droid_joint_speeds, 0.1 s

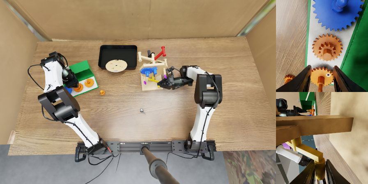R joints -2 134 84 -64 -76 -24, 368 -95 64, -7 97 -23, 1 -23 -97, 15. L joints 25 126 107 -75 0 -96, 373 428 81, -5 -3 -100, 86 51 -6, 33. Camera 33 34 893, 33 1 -94, -1 -100 -1

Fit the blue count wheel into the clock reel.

[0.00, 0.00, 0.00, 0.00, 0.00, 0.00, 1.00, 0.24, 0.08, 0.09, 0.00, 0.04, 0.06, 0.62]
